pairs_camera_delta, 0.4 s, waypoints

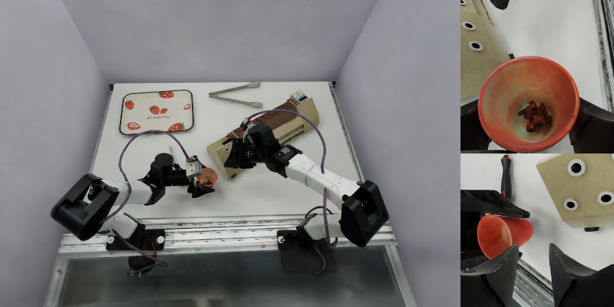R 0 35 909, -67 -2 74, 74 0 67, 33. L -72 102 943, 96 -1 29, 15 86 -49, 65. Camera 958, 3 -50 -86

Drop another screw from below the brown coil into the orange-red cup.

R: position x=+98 y=-78 z=+55 rotation rx=+10.3 ry=+17.5 rz=+6.3 grip=+1 | L: position x=+1 y=+1 z=+3 rotation rx=-0.6 ry=-0.1 rz=-0.1 grip=-26
